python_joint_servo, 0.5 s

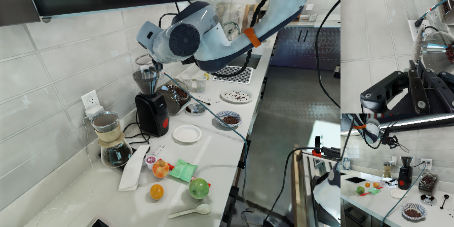R joints -13 5 18 -114 -96 136 24, 722 -61 443, 72 -63 -29, -22 19 -96, 9. Camera 302 529 622, 43 -72 -55, -88 -48 -7
arm.servo_j([-0.220, 0.079, 0.314, -1.989, -1.679, 2.365, 0.411])
arm.gripper.move(0.009)

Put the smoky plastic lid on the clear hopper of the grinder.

arm.servo_j([-0.229, 0.132, 0.301, -1.930, -1.712, 2.387, 0.402])
arm.gripper.move(0.000)
